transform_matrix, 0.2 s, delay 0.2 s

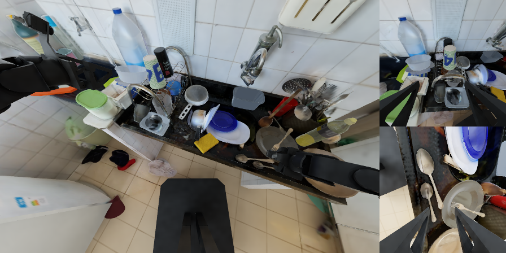R 327 -345 98, 38 3 -92, 87 -35 35, 51. L 550 323 369, 84 -35 -42, -39 -92 0, 91. Base. Camera 218 27 570, 50 0 -86, 0 -100 0
right matrix: 0.313 0.869 0.383 0.327 0.937 -0.348 0.025 -0.345 0.155 0.351 -0.923 0.098; gripper: 0.051
left matrix: 0.386 -0.385 0.838 0.550 -0.161 -0.923 -0.350 0.323 0.908 0.000 -0.418 0.369; gripper: 0.091
base: 0.000 0.000 0.000

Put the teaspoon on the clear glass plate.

right matrix: 0.242 0.923 0.298 0.293 0.970 -0.241 -0.039 -0.361 0.036 0.299 -0.954 0.088; gripper: 0.036
left matrix: 0.388 -0.384 0.838 0.550 -0.161 -0.923 -0.349 0.323 0.907 0.000 -0.420 0.368; gripper: 0.092
base: 0.000 0.000 -0.001
